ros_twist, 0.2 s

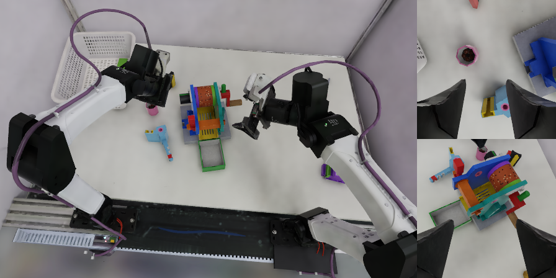R 273 -83 253, 37 85 -37, 92 -29 25, 85. L 375 187 139, 60 -9 -80, -22 -97 -6, 53. Camera -122 -14 829, 46 2 -89, 7 -100 1

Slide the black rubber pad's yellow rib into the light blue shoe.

right_twist: {linear: {x: 0.000, y: 0.000, z: 0.000}, angular: {x: 0.00, y: 0.00, z: 0.00}}
right_gripper: {position: 0.085}
left_twist: {linear: {x: 0.104, y: 0.050, z: -0.076}, angular: {x: -0.08, y: -0.02, z: -0.28}}
left_gripper: {position: 0.054}
